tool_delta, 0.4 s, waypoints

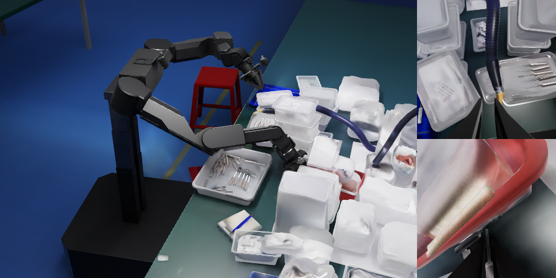R 399 1233 1542, 60 76 -24, -77 49 -40, 10. L 233 1022 1906, 59 75 -30, -46 0 -89, 15. Base. Camera 1248, 0 56 83, 100 0 0

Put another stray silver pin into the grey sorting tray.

R497503502499500501490 L499499501500500500501 B500500500
